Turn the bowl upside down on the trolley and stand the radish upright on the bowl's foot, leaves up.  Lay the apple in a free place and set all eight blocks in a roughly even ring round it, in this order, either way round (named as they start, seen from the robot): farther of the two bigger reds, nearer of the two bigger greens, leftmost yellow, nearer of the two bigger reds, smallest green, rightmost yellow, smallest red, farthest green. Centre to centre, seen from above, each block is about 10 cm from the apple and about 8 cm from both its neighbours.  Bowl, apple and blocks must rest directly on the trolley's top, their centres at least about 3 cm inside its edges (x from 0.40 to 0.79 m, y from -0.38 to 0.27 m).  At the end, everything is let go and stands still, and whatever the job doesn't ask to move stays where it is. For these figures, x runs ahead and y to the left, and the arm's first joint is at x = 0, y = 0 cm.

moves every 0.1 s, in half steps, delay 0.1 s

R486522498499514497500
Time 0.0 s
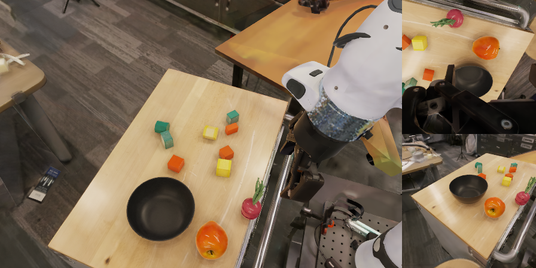C554 R535632321480598502486499401088e664579295

R473546494497528495500
R459566491495540494500
R450580491494546494500
R448584492494548494500
R450582493494550494500
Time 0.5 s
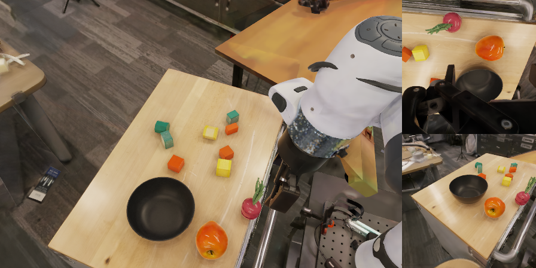C554 R529642320484599504465498406088e658575294

R450580493494550494500
R450578491494550494500
R449578490493550496500
R449578490491550495500
R449578490491550495500
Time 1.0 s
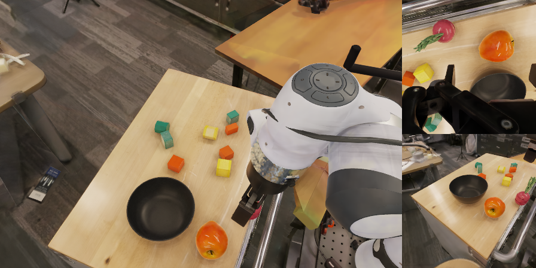C554 R521655318490599505441498419088e645570293

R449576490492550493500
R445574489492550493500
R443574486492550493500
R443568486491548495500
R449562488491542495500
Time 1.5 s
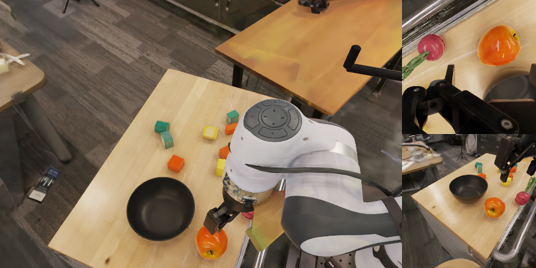C554 R513670316496600504417499444088e629566295

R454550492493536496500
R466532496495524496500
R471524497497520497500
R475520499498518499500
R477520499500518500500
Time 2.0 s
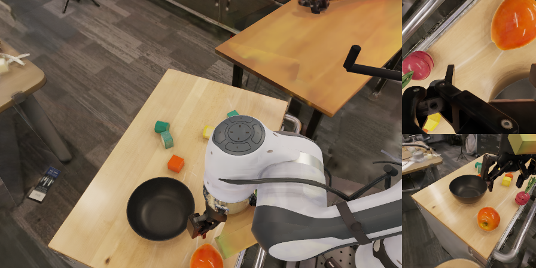C554 R508678314499600500409499458088e618565299

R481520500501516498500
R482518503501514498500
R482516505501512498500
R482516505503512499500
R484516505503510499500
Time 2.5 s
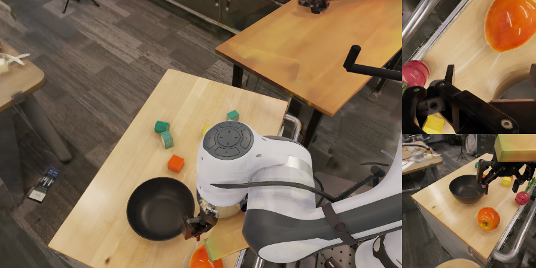C554 R506681314500600499406500465088e614565301

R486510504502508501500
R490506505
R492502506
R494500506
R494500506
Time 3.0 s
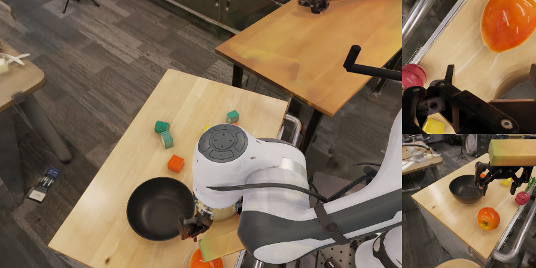C554 R504683313500600499405500468088e612565302

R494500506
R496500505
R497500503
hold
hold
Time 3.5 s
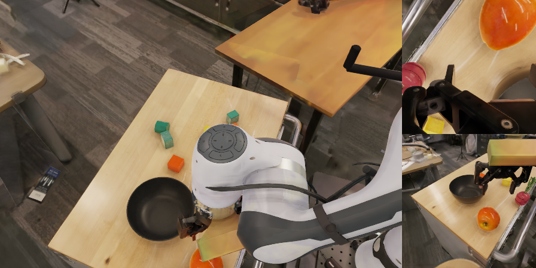C554 R504683314500600500405500469088e611565302

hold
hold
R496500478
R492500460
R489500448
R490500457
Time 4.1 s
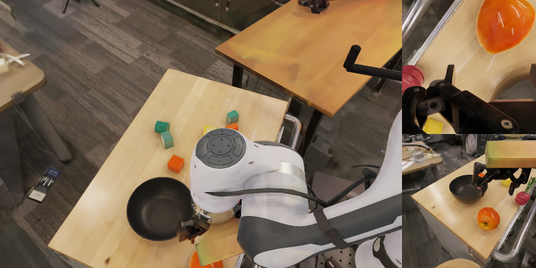C554 R503683310500600500405500469088e611565301

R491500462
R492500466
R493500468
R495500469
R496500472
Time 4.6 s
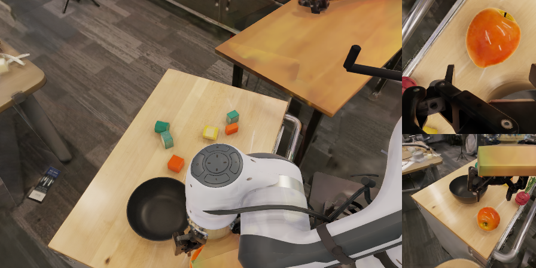C554 R501683305500600500405500469088e610565301

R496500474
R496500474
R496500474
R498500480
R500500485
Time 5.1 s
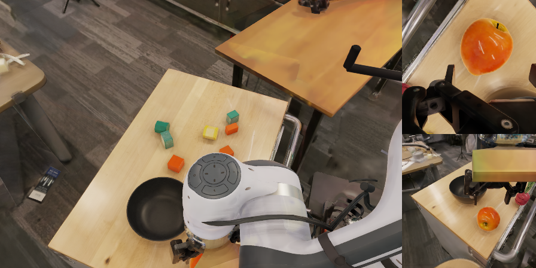C554 R500683301499600500405500469088e609565301

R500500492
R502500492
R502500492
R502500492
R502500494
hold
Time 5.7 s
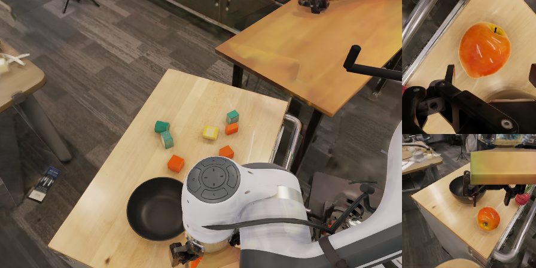C554 R500683300500600500405500469088e609565301

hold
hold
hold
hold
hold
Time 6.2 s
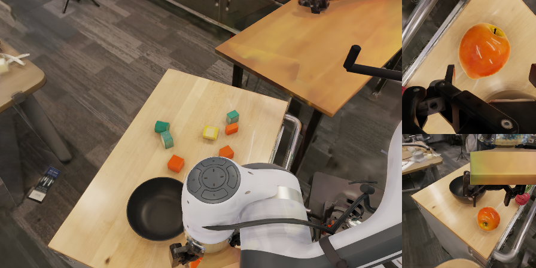C554 R500683300500600500405499469088e609565301

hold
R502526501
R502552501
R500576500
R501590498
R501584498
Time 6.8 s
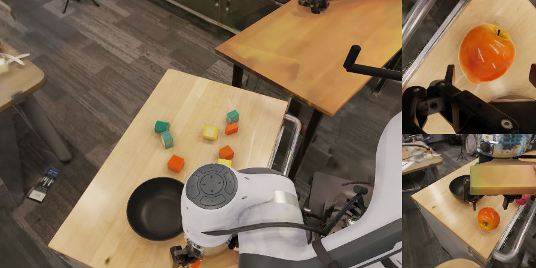C554 R500690300500600500405500469088e604566303

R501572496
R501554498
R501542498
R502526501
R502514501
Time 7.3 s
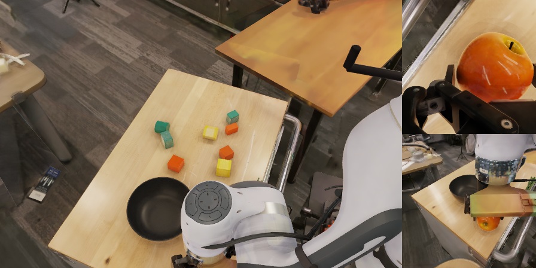C554 R500701300501600499405501468088e597567307

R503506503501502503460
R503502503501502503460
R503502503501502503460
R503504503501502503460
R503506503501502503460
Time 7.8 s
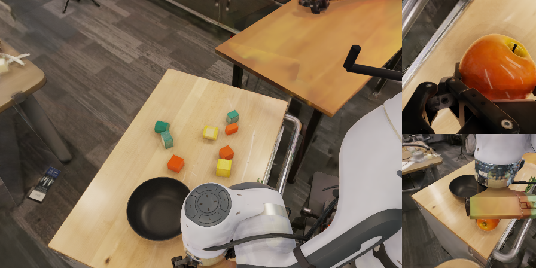C554 R500701300501600500405501469073e596568308

R506506502501500503460
R506490502500500500460
R506474502
R506452502
R506430502
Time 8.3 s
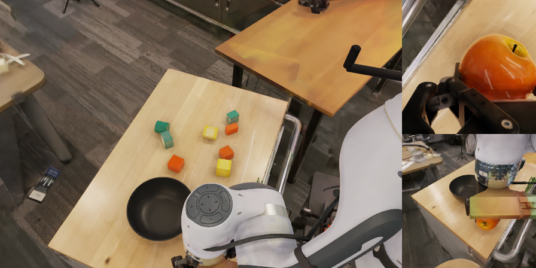C554 R499701300500600500405500469073e598567307

R508410500
R509400499
R510420495
R511446493
R511468491497496497490
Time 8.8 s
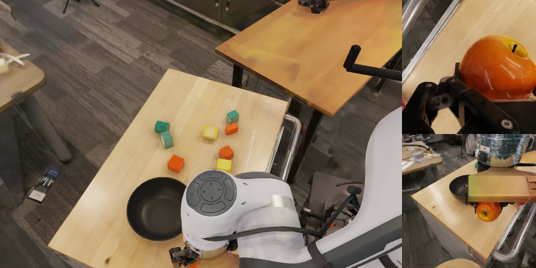C554 R499690301499600502404499471073e604566304

R509482490495496496490
R509486490495496496490
R509486490495496496490
R509486492495498496490
R504486495
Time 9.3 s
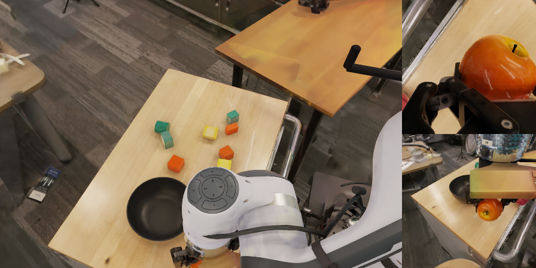C554 R500688300500600501405500470073e606565303

R501490498
R498494499
hold
hold
hold
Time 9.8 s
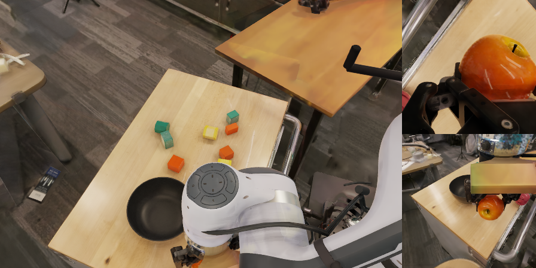C554 R500686300500600500405500469073e607565302

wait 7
R498476506500504500490
R498448514500508500490
R494438538500512500490
R493434561502512501490
R496456580502514501490
R497476591502514501490
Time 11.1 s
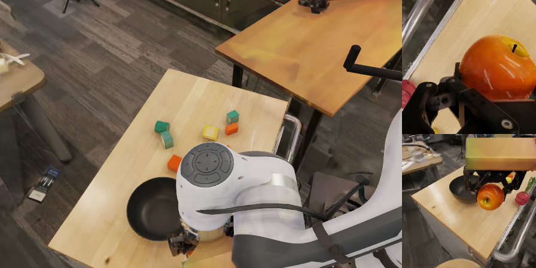C554 R499679305501600499403500474073e609565302

R497496597502514501490
R494504601502512501490
R492510600502512501490
R487512601504510501490
R484514604504510499490
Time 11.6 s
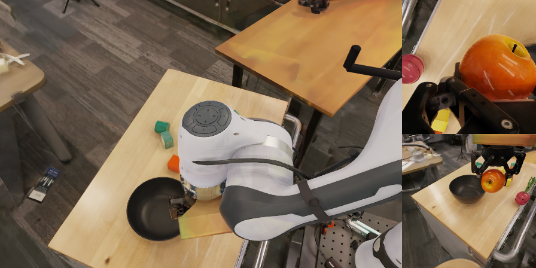C554 R499678323500600498401500485073e608565305

R482516605506510500490
R479516607506510500490
R479516607506510502490
R479516607506510502490
R478516609506510502490
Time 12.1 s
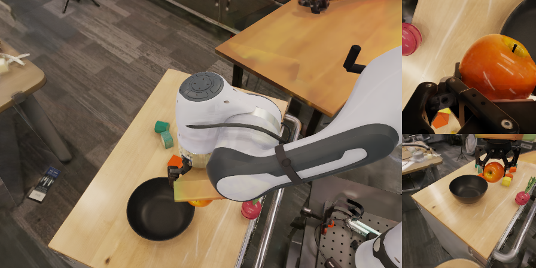C554 R497679339501600498400501492073e603566310

R477516608506510502490
R477518608506510502490
R477518608506510502490
R478518609506510500490
R478518610506510500490
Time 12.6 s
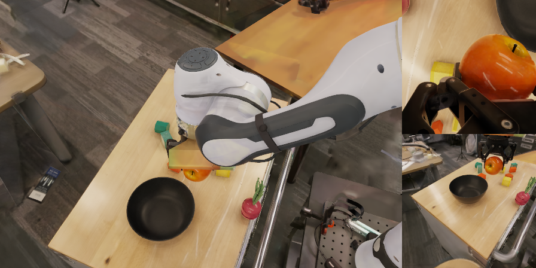C554 R495681356500600497400500501073e598568317

R478518609506510500490
R478518609506512500490
R480518609504512499490
R483518608504512499490
R483518608505510497490
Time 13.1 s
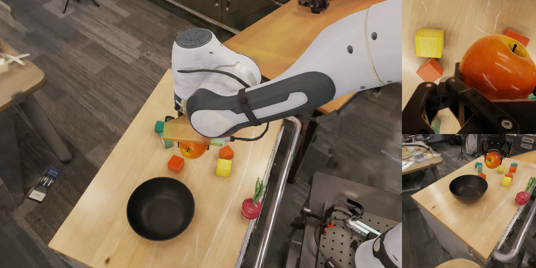C554 R492683376499600498401499511073e592572325

R485518608505510497490
R485518607503510497490
R487518607503510497490
R487518609503510497490
R487518609503510497490
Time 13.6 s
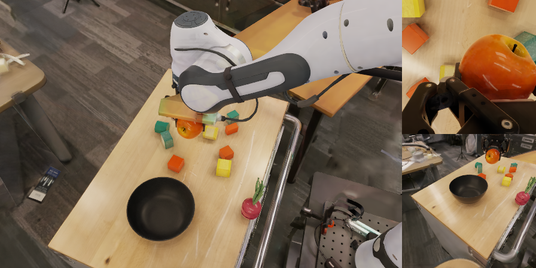C554 R490685392498600498402499518073e587576333

R487520609504510495490
R487522607504512495490
R487526607504512495490
R487538603503512497490
R488552597503512497490
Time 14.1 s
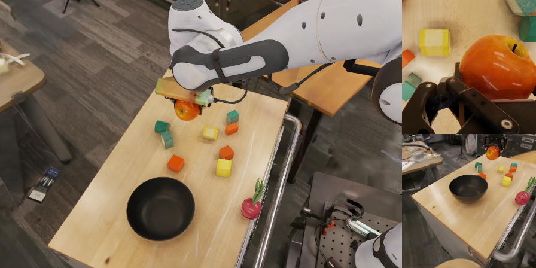C554 R488687411499600499404499527073e580584341

R490566570503510497490
R494576546501508496490
R494570527503504497490
R494560519
R494538519506504500490
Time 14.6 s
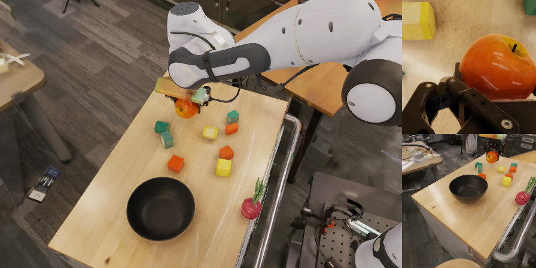C554 R488698418501600497404501530073e576590347

R495522517506504500490
R497512518506504500490
R497508518506504500490
R497510516506504500516
R500512515506504500516
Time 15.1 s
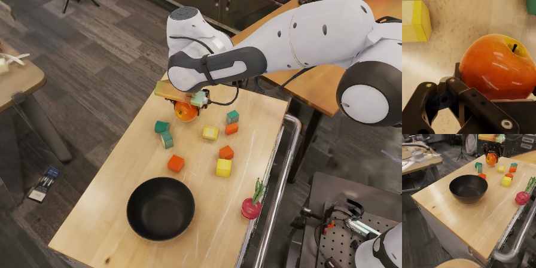C554 R487700418501600497405501530073e575592348

R500512515506502500516
R499512510504502501510
R500486506
R501460503
R501432498
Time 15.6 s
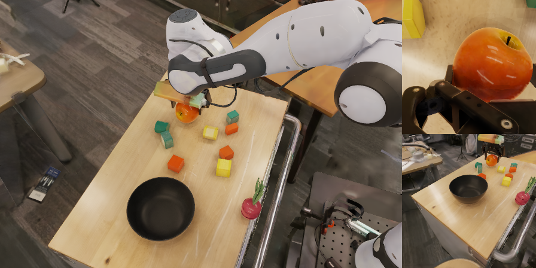C554 R487701420500600500405500531088e574592348

R505410491
R509414459497504497491
R507426431497506497491
R503454403495506496486
R504476386495506496494
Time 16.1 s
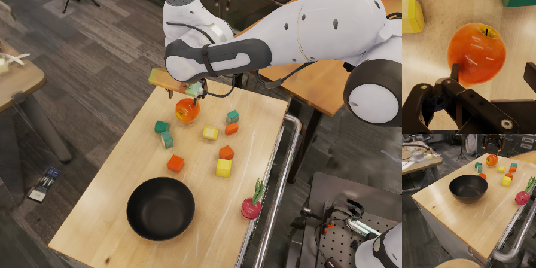C554 R483688418498600502406498534078e576588345

R509492379495506494488
R512496380495508496494
R513498385497508497488
R511496390498508499494
R511496392500508500490
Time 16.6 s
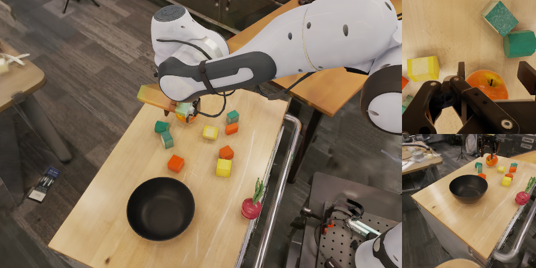C554 R480688399501600500408501538062e577584338

R511496392500508500495
R511496397500506500500
R512494407500506500500
R516494423
R519492447
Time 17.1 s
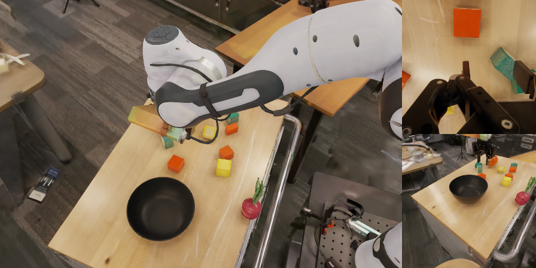C554 R478689383501600500409501542057e578580332

R520494458502504501500
R518494462
R516494461
R514494461
R516492463
